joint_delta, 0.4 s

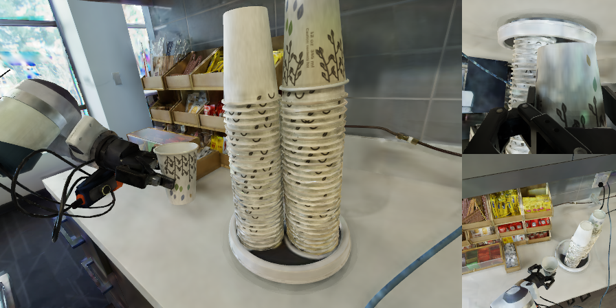R joints -21 -17 30 -162 -91 125 140, 427 -129 131, 44 -82 -35, 86 50 -9, 70. Camera 201 -502 341, 67 64 -38, 65 -75 -11

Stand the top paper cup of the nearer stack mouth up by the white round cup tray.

R485635512527428432655499
